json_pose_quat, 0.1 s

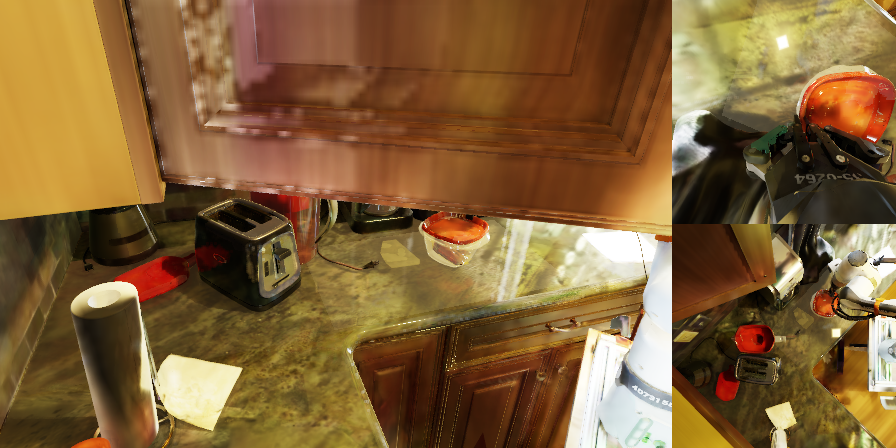R 451 -347 101, -3 0 -100, 24 97 -1, 10. Camera 175 780 678, 47 -74 -48, -84 -54 0
{"arm": {"position": [0.451, -0.347, 0.101], "rotation": [0.013, -0.123, -0.992, 0.004], "gripper": 0.010}}

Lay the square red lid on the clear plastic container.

{"arm": {"position": [0.452, -0.346, 0.094], "rotation": [0.000, -0.124, -0.992, -0.001], "gripper": 0.028}}
